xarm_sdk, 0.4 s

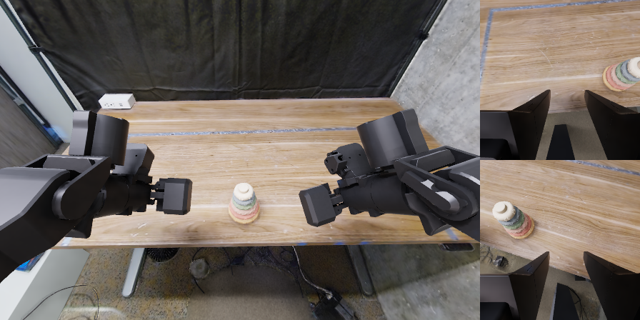R 322 -149 182, 54 17 -82, 29 -96 0, 43. L 335 214 188, 58 -6 -81, -10 -99 0, 43. Camera 84 40 547, 69 -1 -72, -3 -100 -1
right.set_servo_cartesian([321.6, -148.8, 182.2, -179.8, -34.5, 16.8])
right.set_gripper_position(429)
left.set_servo_cartesian([334.7, 214.3, 188.0, 179.7, -35.6, -5.7])
left.set_gripper_position(425)

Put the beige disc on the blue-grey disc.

finish()
